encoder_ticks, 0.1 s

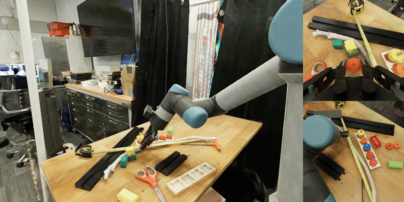R joints -196 -85 122 -145 -62 -55, 560 98 72, 39 38 -84, 69 -72 0, 33. Camera 80 514 437, 69 -68 -25, -70 -71 -2
-184,1084,3441,393,1343,1421,33

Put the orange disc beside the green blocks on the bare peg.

-253,1158,3322,473,1363,1345,0
